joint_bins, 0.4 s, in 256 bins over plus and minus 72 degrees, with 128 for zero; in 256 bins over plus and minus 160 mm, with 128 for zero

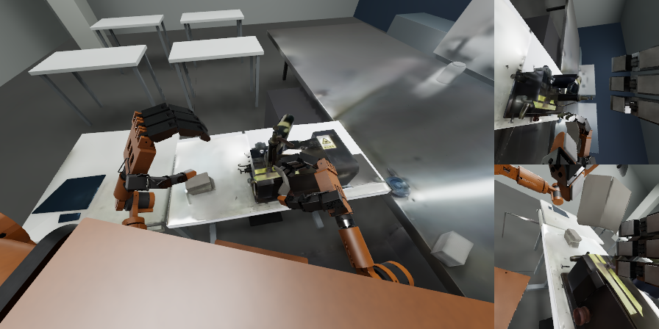R joints 81 -80 -110 -108 21 -6 34, 359 -46 255, -28 80 -52, -83 7 55, 83, tips -130 -40 142, -190 -138 126, -164 -165 123, -137 -191 114. L joints -71 -98 -122 113 -143 -86 -85, 364 243 351, 36 -61 -71, 89 -1 45, 87, tips -134 49 137, -179 148 125, -154 176 125, -127 200 113. Torso joints 576. Base. Head 11 51. Camera 84 11 739, 59 13 -80, 19 -98 -2

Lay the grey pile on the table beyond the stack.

140 126 110 137 142 130 147 184 128 128 128 128 128 128 128 128 128 128 128 128 129 131 131 128 126 131 131 182 128 128 128 128 128 128 128 128 128 128 128 128 128 128 128 128 128 128
